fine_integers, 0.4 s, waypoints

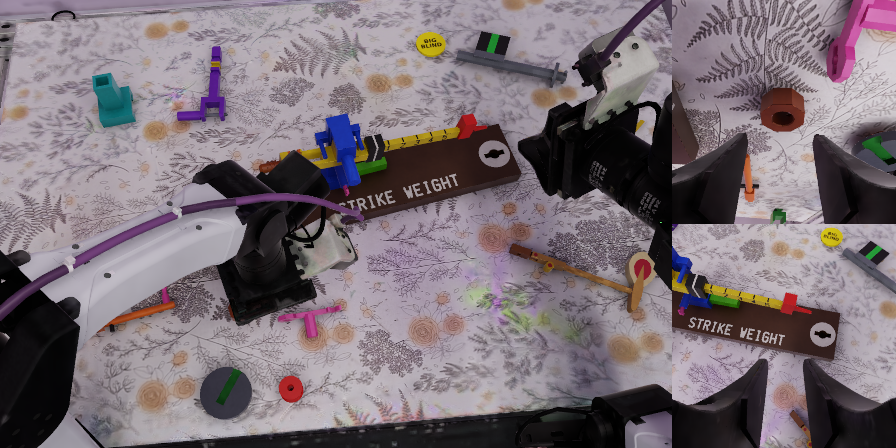R 301 -221 244, 84 37 -39, 40 -92 0, 28. L 213 125 49, 0 0 -100, -96 -30 0, 48. Camera -47 19 813, 42 -2 -91, -7 -100 -1
30119,-22141,24366,-23863,-5004,-15892,2828,21275,12532,4884,-25278,18625,-65,4762

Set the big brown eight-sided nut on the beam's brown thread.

30088,-22116,24353,-23869,-5004,-15882,2856,21085,12808,2441,-25312,18481,-33,4891
